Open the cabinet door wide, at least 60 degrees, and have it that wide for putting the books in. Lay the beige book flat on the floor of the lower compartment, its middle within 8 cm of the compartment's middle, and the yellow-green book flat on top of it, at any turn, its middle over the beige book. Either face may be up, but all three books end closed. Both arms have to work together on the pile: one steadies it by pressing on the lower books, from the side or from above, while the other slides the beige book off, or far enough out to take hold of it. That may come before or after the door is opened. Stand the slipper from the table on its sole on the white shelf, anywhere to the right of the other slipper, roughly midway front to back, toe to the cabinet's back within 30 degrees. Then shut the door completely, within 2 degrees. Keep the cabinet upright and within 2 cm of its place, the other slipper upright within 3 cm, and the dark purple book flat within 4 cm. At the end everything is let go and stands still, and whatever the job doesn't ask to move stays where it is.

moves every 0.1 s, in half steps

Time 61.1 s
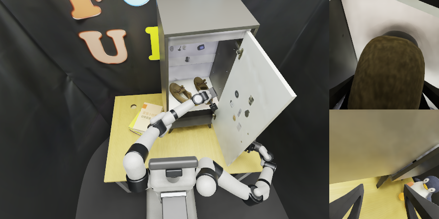C556 R610772376422526557531437571053e599742286 L565744445520579558413541474072e482706362

L496514502
L496510502
L496508502
L496508504
L494510504
L496506504
L498504502
L498504502
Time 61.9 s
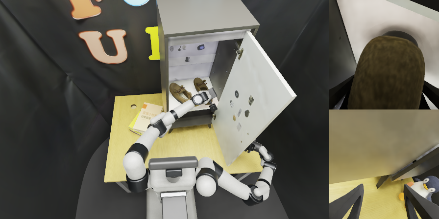C556 R610772376422526557531437571053e599742286 L565746445520579557413541474072e482707362

hold
hold
L500502500500500500518
L498502500500500500518
L498502500500500500517
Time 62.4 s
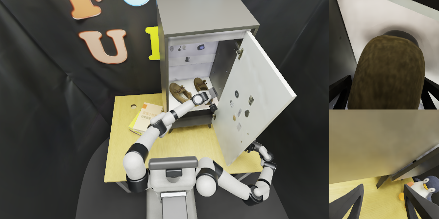C556 R610772376422526557531437571053e599742286 L565746445520579558413541474087e482707362

hold
hold
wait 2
L497476482
L490452465
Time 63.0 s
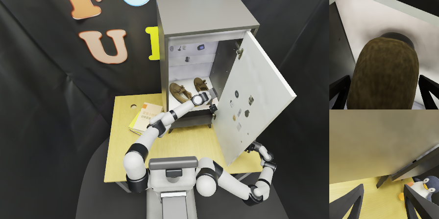C556 R610772376422526557531437571053e599742286 L565744443520580557412541474088e479707362

L482434453498500496500
L474434453498500496500
L461460450492502492500
L455484446489504485500
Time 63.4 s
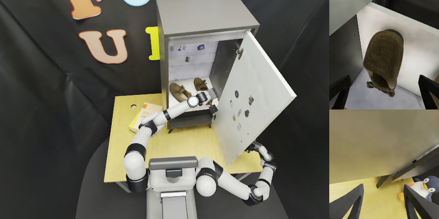C556 R610772376422526557531437571053e599742286 L561733432526580554414545475088e467710364

L449500445485504483500
L444524453481502481500
L448534453479504477500
L456534466483502479500
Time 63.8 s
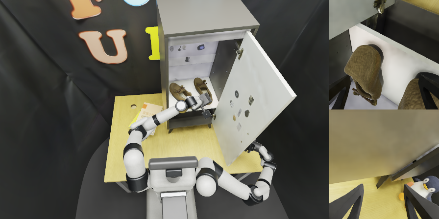C556 R610772376422526557531437571053e599742286 L552738421538582543420552472088e453720361

L458538468481502479500
L462538462479502477500
L466534468483502481500
L464540468481502481500
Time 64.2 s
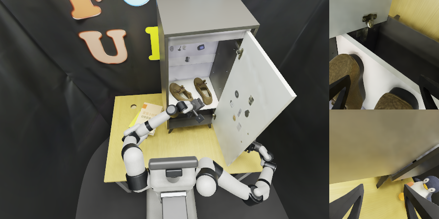C556 R610772376422526557531437571053e599742286 L545745416548581533426558466088e444728357

L462536462479502475500
L466534468483502479500
L464542466481502481500
L464536462477502477500
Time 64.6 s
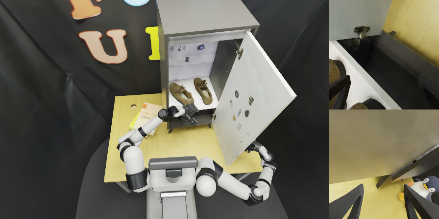C556 R610772376422526557531437571053e599742286 L539752409561577521435563458088e435737349

L470530468483500481500
L468536468481498483500
L466532458477500477500
L470524470483498483500
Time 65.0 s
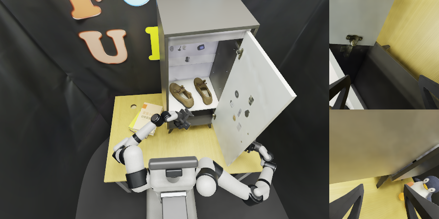C556 R610772376422526557531437571053e599742286 L532760402572569510445564447088e428744339

L466534470479496483500
L466526462475498475500
L473520475485498483500
L469530474481496487500
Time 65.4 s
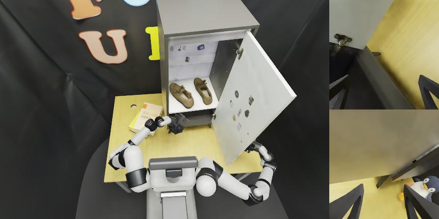C556 R610772376422526557531437571053e599742286 L526766396580560502454562436088e423748331

L466520468475496479500
L454530466469492474500
L454538466467492476500
L455532472467492476500
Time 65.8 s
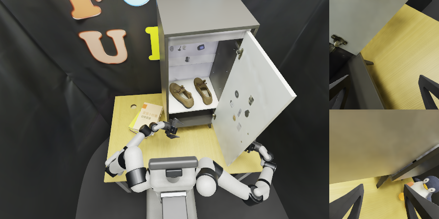C556 R610772376422526557531437571053e599742286 L520770390588547495466556424088e419751323

L455530480467490478500e487518451
L451536485465488480500e490516453
L455536480465490480500
L453534483465488482500
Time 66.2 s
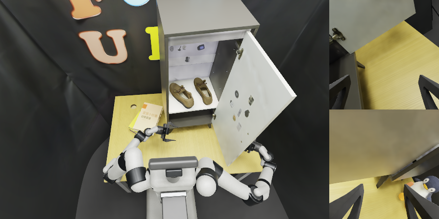C556 R610772376422526557531437571053e599742286 L512775386595531492479541411088e417754314

L452530489465488482500
L452530491465488482500
L454530492467488480500
L454528492467488482500
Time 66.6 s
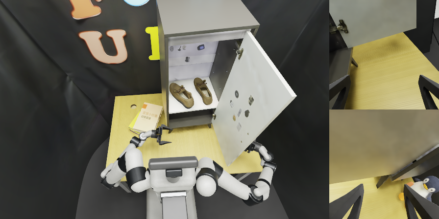C556 R610772376422526557531437571053e599742286 L502780384599513496493518402088e415755307

L454528494465486482500
L454526496465486482500e498508468
L454530496465486482500e502508468
L458530494465486482500
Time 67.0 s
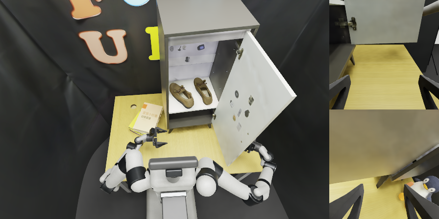C556 R610772376422526557531437571053e599742286 L494783384600498504504496400088e414756302

L458530496465486484500
L456528500465484484500
L456528500465484482500
L458532500465484482500
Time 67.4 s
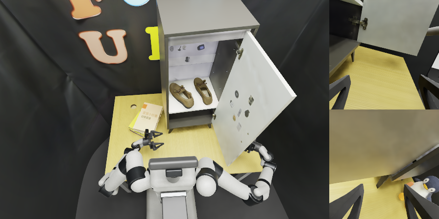C556 R610772376422526557531437571053e599742286 L487787384598487516512471405088e414756297

L458534500465484482500
L460530502467484482500
L458530502467484482500
L458532504467484484500
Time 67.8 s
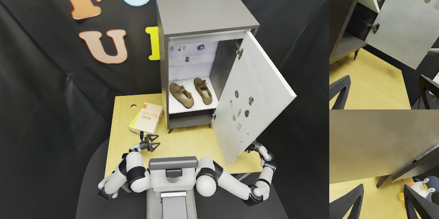C556 R610772376422526557531437571053e599742286 L480792384593479530516449416088e414756294

L458534504465482484500
L458534506465482482500e507508478
L458534506467482482500e509508478
L460534508467480482500
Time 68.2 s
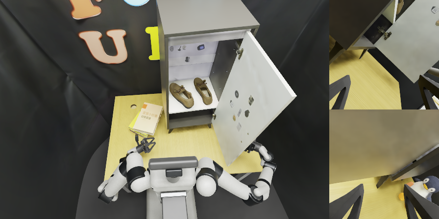C556 R610772376422526557531437571053e599742286 L472797385587477544518431430088e414756290

L466532508467480482500
L462534508467482482500
L457534510467482484500
L459532512467480484500
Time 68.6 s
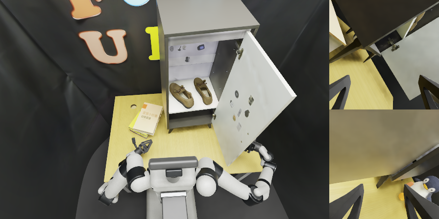C556 R610772376422526557531437571053e599742286 L465803387576478562514413452088e415757288

L461532510467480484500
L461534510465480484500
L461534512465482484500
L465532520467482486500
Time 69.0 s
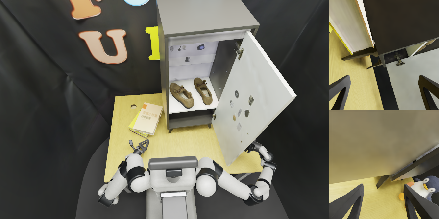C556 R610772376422526557531437571053e599742286 L460808390566485574508404473088e415757286

L469530524469482488500e510510497
L481516519480488493500e510510497
L493508520488492493500
L499508520488494493500
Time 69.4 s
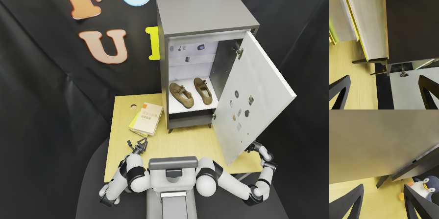C556 R610772376422526557531437571053e599742286 L455813393558494581504401490088e417759286

L499508522488494495500
L497502524492494498500
L499502522492496498500
L501504518492496496500
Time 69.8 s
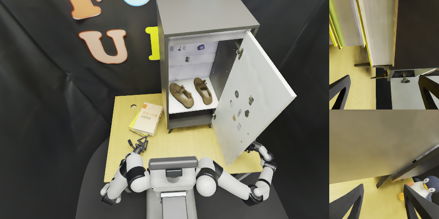C556 R610772376422526557531437571053e599742286 L455814397555498583503400496088e418760288

L499504518492496496500
L497504520492496496500
L497502514
L498500508
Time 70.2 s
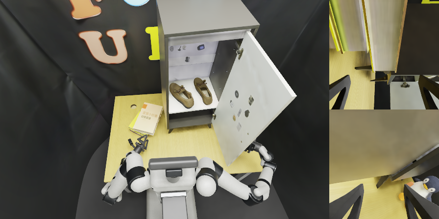C556 R610772376422526557531437571053e599742286 L455815399553500585500400500088e419760289

hold
hold
hold
hold
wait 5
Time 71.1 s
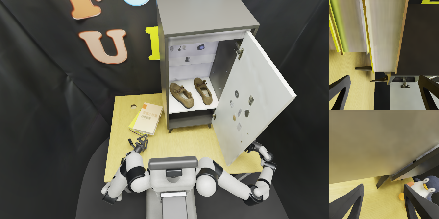C556 R610772376422526557531437571053e599742286 L455815400553500585500400500088e419760290

L513502523500500500490
L524506539500500500490
L526498539502500500494
L518496535
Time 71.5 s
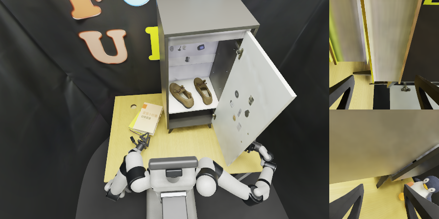C556 R610772376422526557531437571053e599742286 L459815406553500585499400501078e422763295

L515500529
L515502525
L511498517
L507500514
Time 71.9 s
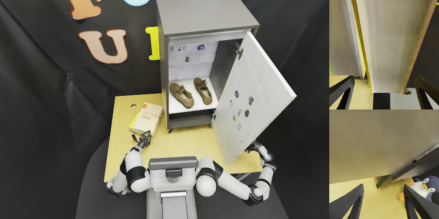C556 R610772376422526557531437571053e599742286 L461815410553500585499400501078e424764298

L507500512
L509500513
L509500513
L507502512
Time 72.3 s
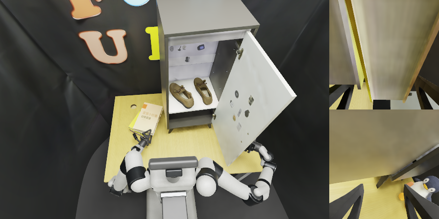C556 R610772376422526557531437571053e599742286 L463816412553500585499400501078e425764300

L505500512
L504500508
L502500504
hold
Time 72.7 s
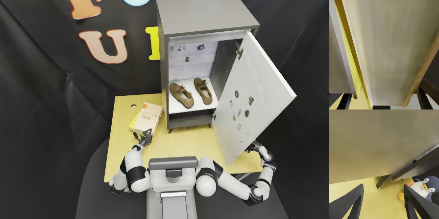C556 R610772376422526557531437571053e599742286 L464815413553500585499400501078e426764301

hold
hold
L498500500502500502460
L498500500502500502460
L498500500500500500460
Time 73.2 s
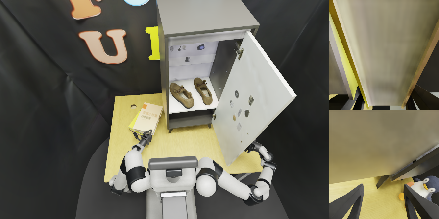C556 R610772376422526557531437571053e599742286 L464815414553499585499400499045e426764302

L498504498498500502460
L498506498498500502460
L498504498498500502460
L498504498498500502460
L498504498
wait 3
L496492494
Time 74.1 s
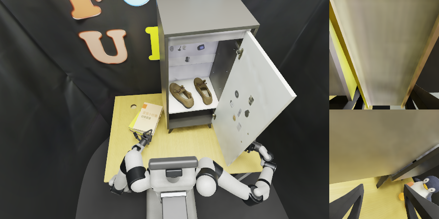C556 R610772376422526557531437571053e599742286 L464815414553499585499400499044e425764301

L493480490
L493472482
L493464482
L496468492
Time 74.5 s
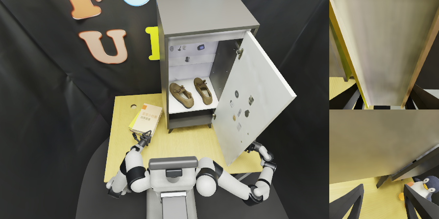C556 R610772376422526557531437571053e599742286 L463813410554503584501400503044e423763297

L500474500
L502478506506500496490
L502478506506500496490
L502478506506500498490
L502478506506500498490
L502478506
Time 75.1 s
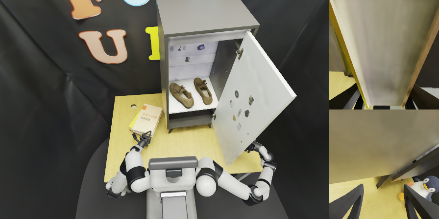C556 R610772376422526557531437571053e599742286 L463813409554503584501400503044e423763296

L502480508
L502480508
L500482508
L500484508
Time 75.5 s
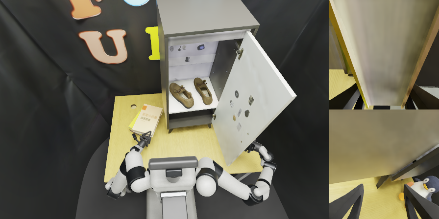C556 R610772376422526557531437571053e599742286 L463812409554503584501400503044e422763296

L499484510
L499484510
L500486508
L500490506
L500494506
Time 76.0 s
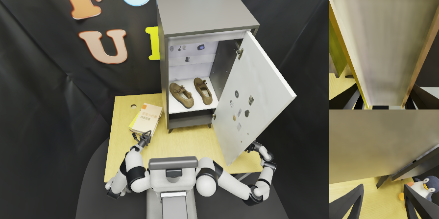C556 R610772376422526557531437571053e599742286 L463811410554502584501400502044e422763296

L500498504
hold
hold
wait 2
L475496483
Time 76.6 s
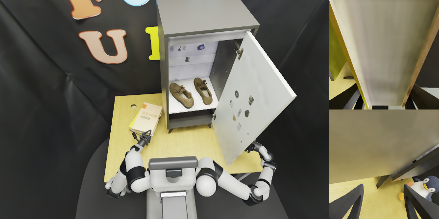C556 R610772376422526557531437571053e599742286 L462810410554501584500400501044e421762296

L450488467500504500490
L434482454500506500490
L458494466498506502490
L466502492498516500490
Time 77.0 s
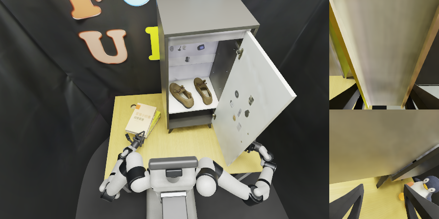C556 R610772376422526557531437571053e599742286 L451807406555500583500400500044e416758294

L463504514498530498490
L438504531498528504490
L426494540502526504490
L442488537504534500490
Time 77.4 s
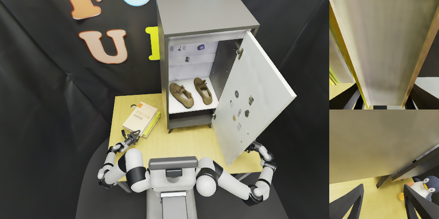C556 R610772376422526557531437571053e599742286 L442808409570501572501400500044e412753308

L462492504500542498490
L463490480498540500490
L468486454498530498490
L473488444498522500490
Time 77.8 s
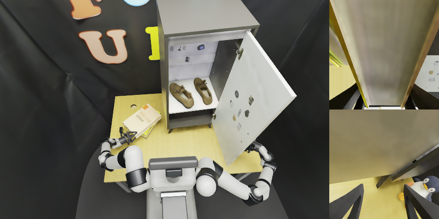C556 R610772376422526557531437571053e599742286 L437806403588500547500400499044e414743328

L476494429496520500490
L479504445494514502490
L481506445496508502490
L487504433498510500490e471498448
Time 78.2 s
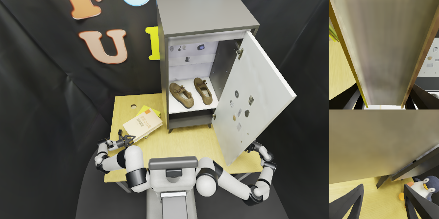C556 R610772376422526557531437571053e599742286 L436805393593501536501400500044e409740324

L494504416498514500490e469498442
L485512433496508502490
L493514436496508502490
L504510432498510500490
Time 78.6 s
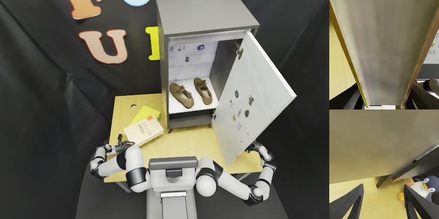C556 R610772376422526557531437571053e599742286 L435806381596502528503400500044e405739316

L516508421498514496490
L507512438496508498490
L509518440494508500490
L515520437496510502490
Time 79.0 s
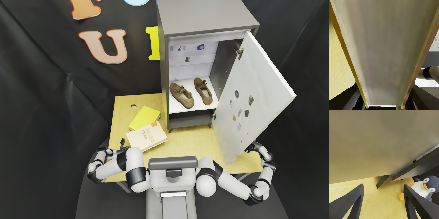C556 R610772376422526557531437571053e599742286 L439807370598501519501400500044e403738311

L526524425496512500490
L519524439496508500490
L529522449494508502490
L542518456496512504490
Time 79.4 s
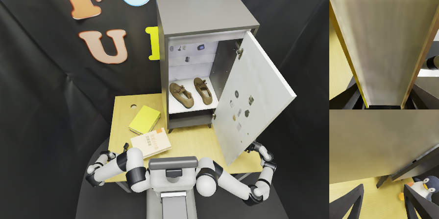C556 R610772376422526557531437571053e599742286 L446810359600501509501400500044e401737307

L559516451496516500490
L544516458496510498490e505516482
L547508474496506500490e505514484
L559494491496506500490
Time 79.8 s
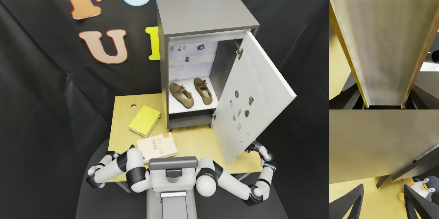C556 R610772376422526557531437571053e599742286 L454811354600502501502400500044e402738306

L574484494496510498490
L556488495496506496490
L550482503
L552474509496500500490
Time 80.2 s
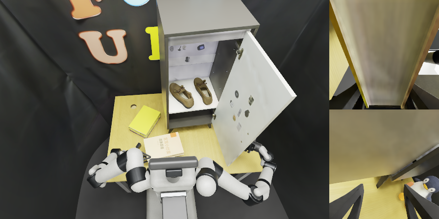C556 R610772376422526557531437571053e599742286 L467807356600502496502400500044e403739306

L564464509
L550472507496502496490
L561462511e508518496
L583446516494498498490
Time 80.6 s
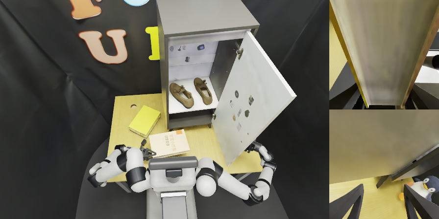C556 R610772376422526557531437571053e599742286 L475802359600503494503400499044e403740307

L605424522496494494490
L607420518494492492490
L601428513494490496490
L599434515496486498490
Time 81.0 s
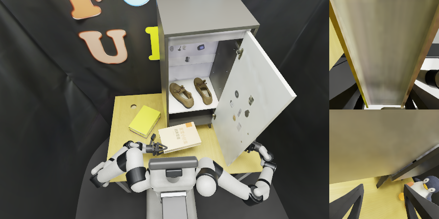C556 R610772376422526557531437571053e599742286 L497786365600503500503400500044e405743307

L603430521496478496490
L607428524496472496490e529542480
L593446521496470496490e538552472
L579464516494470494490
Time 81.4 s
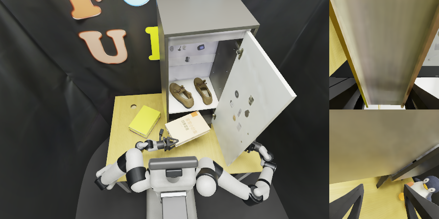C556 R610772376422526557531437571053e599742286 L515774372598502521503400499044e411750305

L559482511492474496490
L559488517494470496490
L565488525498464496490
L568494532498462496490
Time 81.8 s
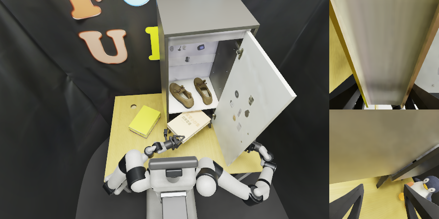C556 R610772376422526557531437571053e599742286 L524773378591503541503400501044e418758301

L565498529498462494490
L556512535498460496490
L550534537496460498490e589542483
L550548533494462500490e591534485
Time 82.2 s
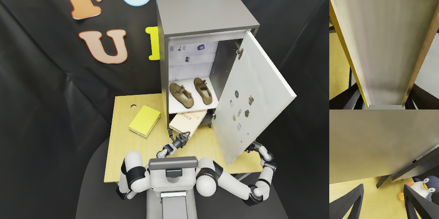C556 R610772376422526557531437571053e599742286 L533774387576501566501400500044e435768296

L555546527496462500490
Re500500502 L542522510498478498490e563518491
Re500500502 L526502495e514502509
Re500500502 L513494491e485494519
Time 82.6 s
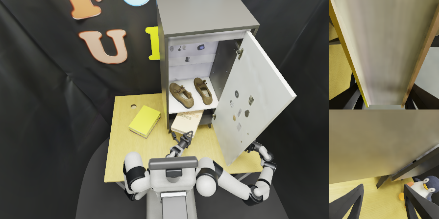C556 R610772376422526557531437571053e599742286 L539780392563502578500400503044e446772296

Re500500502 L511500491e481492521
L526526497500488502490
Re500500502 L530528494500488502490e532506502
Re500500502 L522514491498494500490e513500511
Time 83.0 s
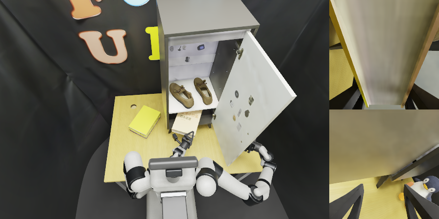C556 R610772376422526557531437571053e599742286 L541784392558503582500400504044e448772298

Re500500502 L510492493e487494523
Re500500502 L504488500e482492529
Re500500502 L504498498e483490527
L524526501500486502490
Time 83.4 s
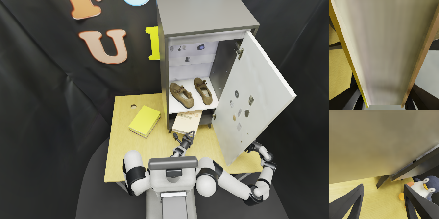C556 R610772376422526557531437571053e599742286 L542783393556501583500400502044e447771302

Re500500502 L522524501500486502490e534504508
Re500500502 L512508503498492500490e513498517
Re500500502 L506484500e488492529
Re500500502 L500486506e484490533
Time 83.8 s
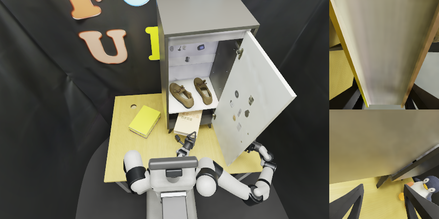C556 R610772376422526557531437571053e599742286 L545785393552503585500400503044e450771304

Re500500502 L496496504e484488531
L514522509502484502490
Re500500502 L516520509502484502490e537502514
Re500500502 L514504503498490498490e519496521
